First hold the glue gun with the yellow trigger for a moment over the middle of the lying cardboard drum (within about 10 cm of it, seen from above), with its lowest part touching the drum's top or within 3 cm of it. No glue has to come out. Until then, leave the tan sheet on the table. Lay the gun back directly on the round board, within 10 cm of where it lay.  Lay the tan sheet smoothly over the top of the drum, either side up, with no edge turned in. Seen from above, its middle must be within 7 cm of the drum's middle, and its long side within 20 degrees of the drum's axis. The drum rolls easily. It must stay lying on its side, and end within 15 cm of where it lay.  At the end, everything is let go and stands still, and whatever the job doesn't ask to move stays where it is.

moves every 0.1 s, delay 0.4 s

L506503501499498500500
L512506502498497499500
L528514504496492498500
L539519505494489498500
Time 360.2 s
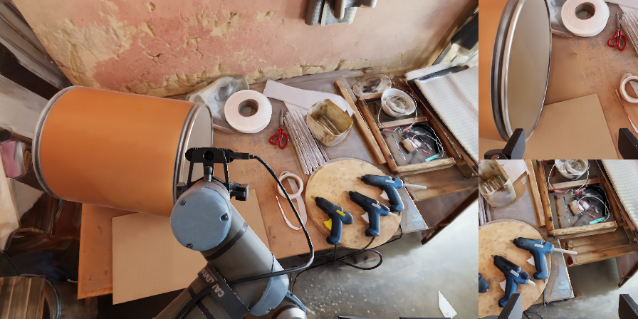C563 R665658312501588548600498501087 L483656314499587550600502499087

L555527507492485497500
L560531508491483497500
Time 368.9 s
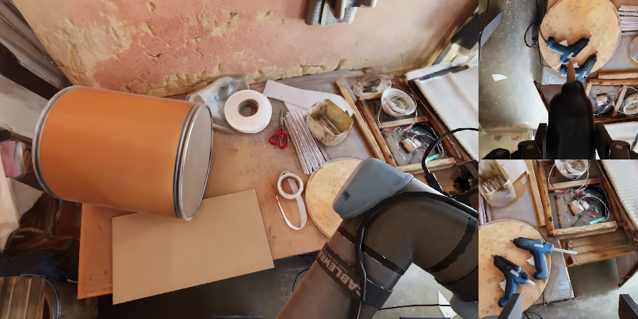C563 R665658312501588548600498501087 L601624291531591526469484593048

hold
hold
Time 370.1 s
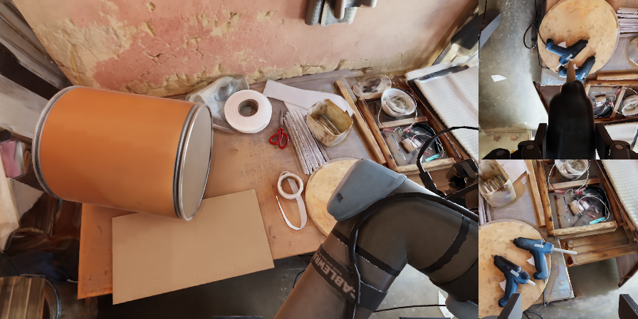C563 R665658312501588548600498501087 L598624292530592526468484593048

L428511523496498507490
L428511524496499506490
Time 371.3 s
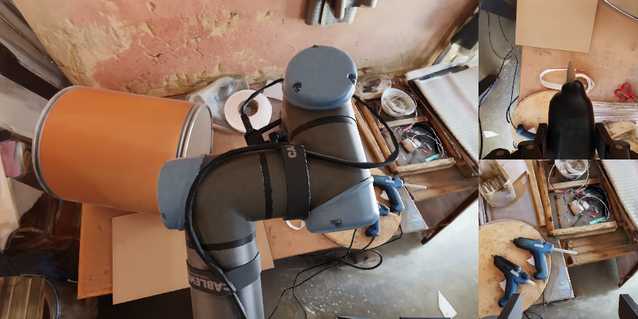C563 R665658312501588548600498501087 L525635317508599512466491594048

L429509529497499502490
L429509530497499502490
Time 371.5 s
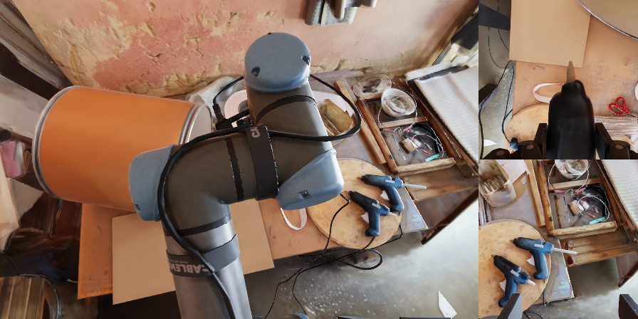C563 R665658312501588548600498501087 L512637322505599510466493594048

L429509530497499501490
L431510530497499501490
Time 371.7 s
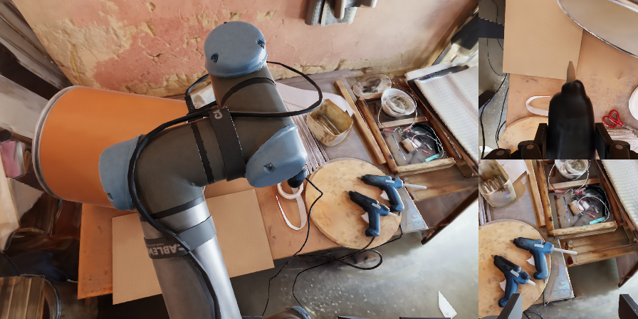C563 R665658312501588548600498501087 L502638326504600508465494594048

L430510530497499501490
L432512529497499501490
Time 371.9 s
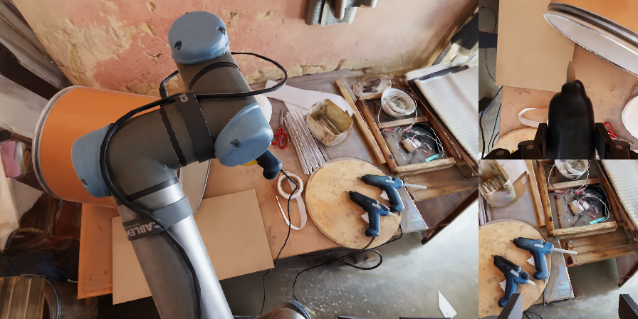C563 R665658312501588548600498501087 L485640332503600506465495593048

L433512528
L435514527498499500490
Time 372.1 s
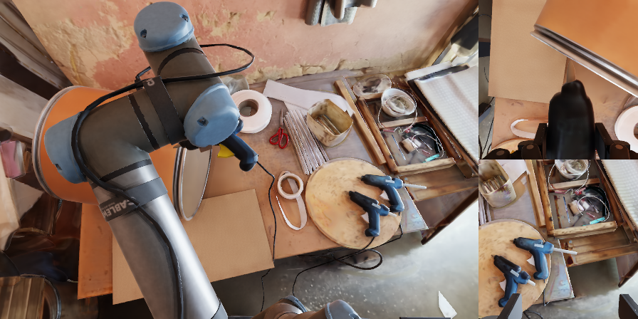C563 R665658312501588548600498501087 L476642337502600505464496593048

L435515527
L437517527
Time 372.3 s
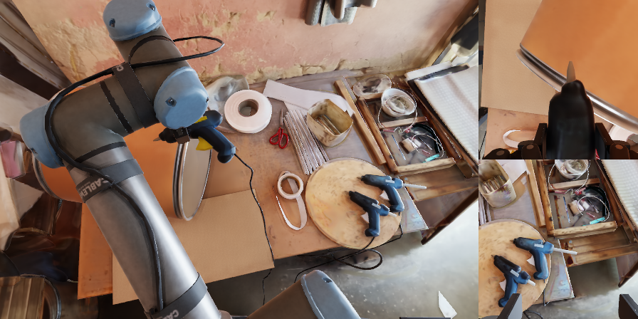C563 R665658312501588548600498501087 L460644344501600503464498593048

L439517526499500500490
L444517524
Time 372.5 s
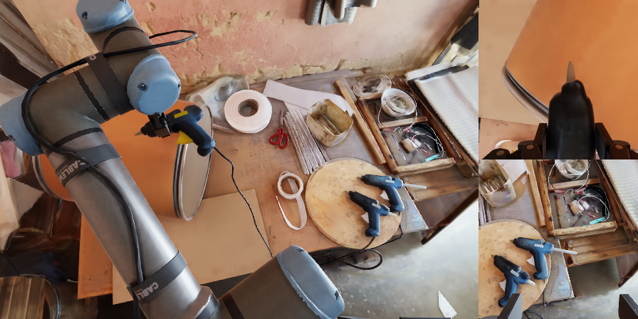C563 R665658312501588548600498501087 L448646349500600502463499593048

L448517522
L457514518
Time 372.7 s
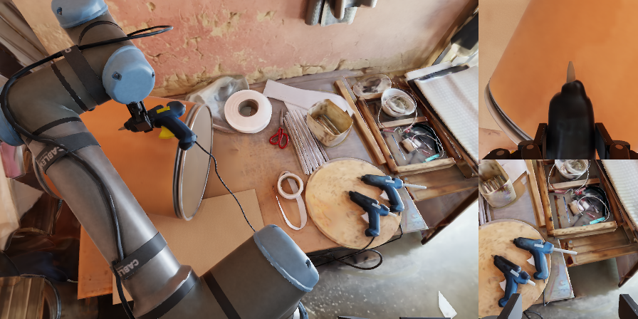C563 R665658312501588548600498501087 L439648353500600501463499593048

L465512514
L477508509
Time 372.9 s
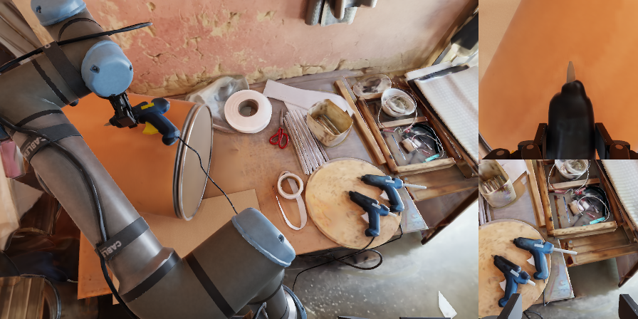C563 R665658312501588548600498501087 L425651359500600501463500593048

L484506506
L493503502
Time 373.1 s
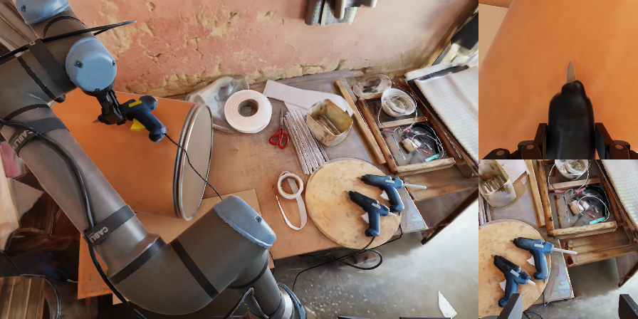C563 R665658312501588548600498501087 L416654363500600500463500593048

L496503500
L499502499
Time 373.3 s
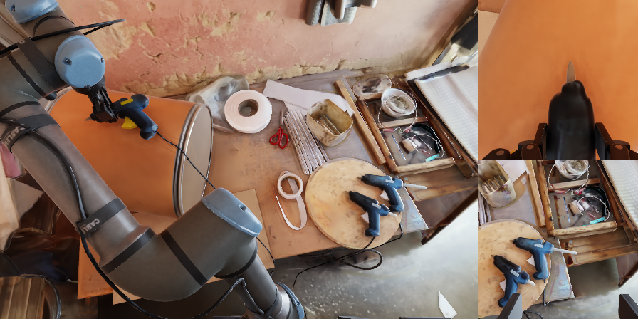C563 R665658312501588548600498501087 L411655365500600500463500593048

hold
hold
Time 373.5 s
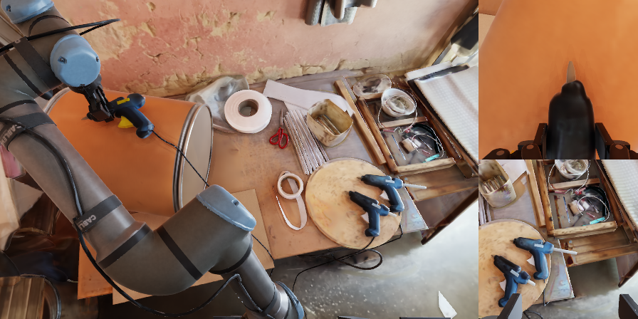C563 R665658312501588548600498501087 L408656366500600500463500593048

hold
hold
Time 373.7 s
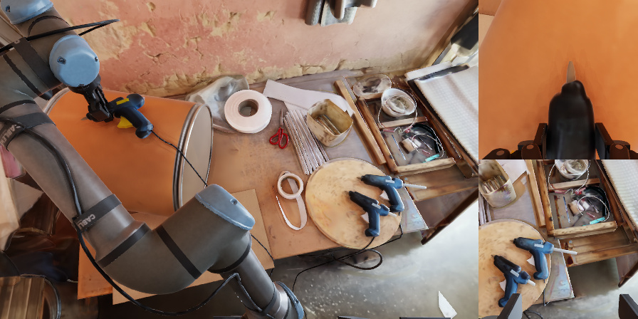C563 R665658312501588548600498501087 L407657366500600500463500593048

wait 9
L506497497
L511494495
L527486488
L539480483500501501490
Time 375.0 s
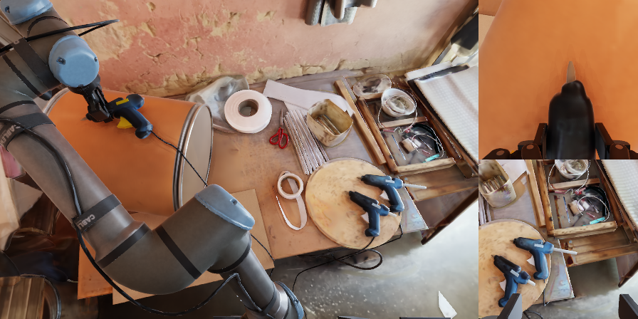C563 R665658312501588548600498501087 L407657366500600500463500593048

L556479475500504501490
L563483471500507500490
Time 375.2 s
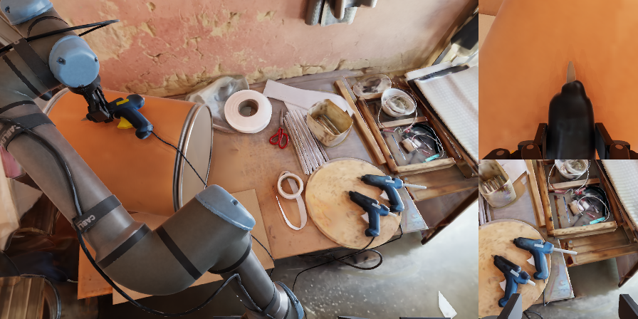C563 R665658312501588548600498501087 L408657365500600500463500593048

L569491469500512500490
L568496469501514500490
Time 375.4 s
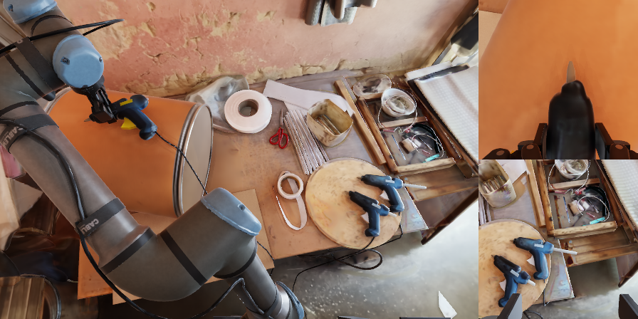C563 R665658312501588548600498501087 L411655364501600500463500593048

L569501469501516500490
L568501468500515500490
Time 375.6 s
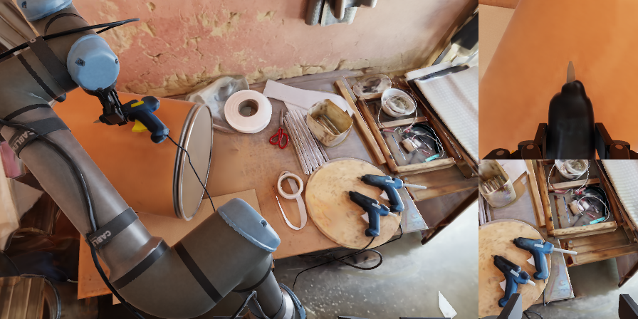C563 R665658312501588548600498501087 L424650358500600500466500594048

L570502469500516500490
L569503470500515500490
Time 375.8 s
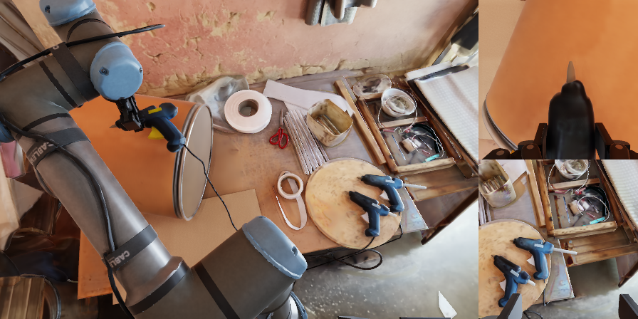C563 R665658312501588548600498501087 L436649352500600500473500596048

L570507472500516500490
L570511474500515500490
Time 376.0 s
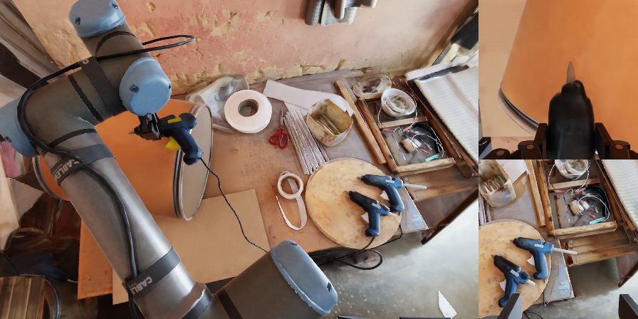C563 R665658312501588548600498501087 L446649348500600500480500598048

L570516477500515500490
L569519479501514500490
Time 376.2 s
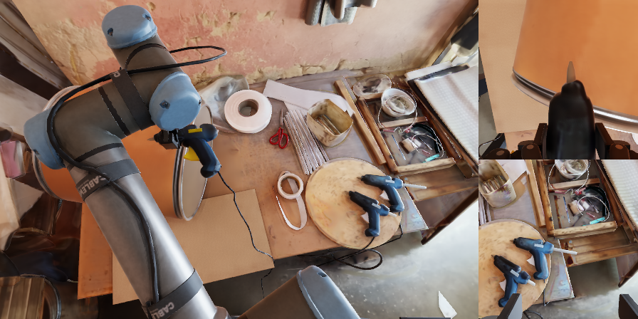C563 R665658312501588548600498501087 L462649340500600500492500600048

L569525483500514500490
L569529485500513500490
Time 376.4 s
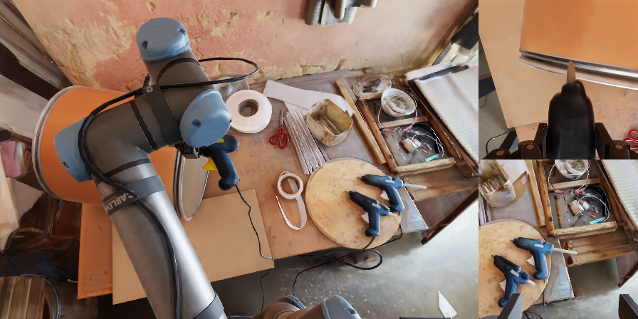C563 R665658312501588548600498501087 L475651335500600500502500600048

L567534490500513500490
L565537492501512500490
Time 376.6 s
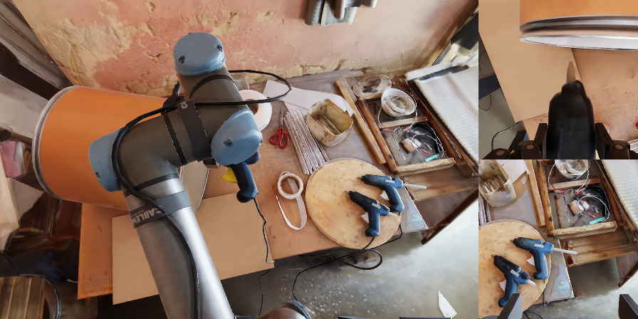C563 R665658312501588548600498501087 L484653331500600500509500600048

L563542496500511500490
L562544499500510500490
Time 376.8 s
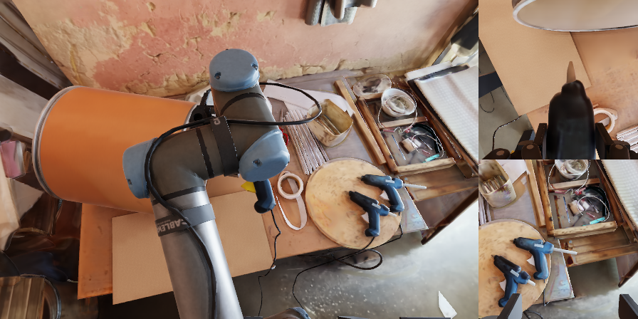C563 R665658312501588548600498501087 L500659327500600500521500598048

L560548502500510500490
L558550504500509500490
